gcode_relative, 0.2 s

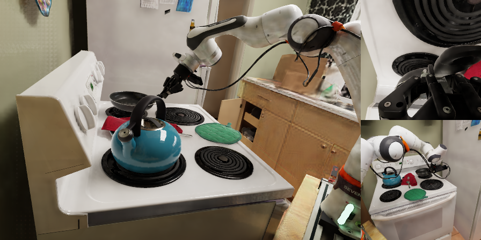R 787 66 136, 22 55 -80, -93 37 -1, 24. Camera 110 793 395, 57 -74 -36, -76 -64 13

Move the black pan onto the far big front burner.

G91 G1 X0.2 Y0.1 Z1.2 A0.2 B0.0 C0.0 S0.0
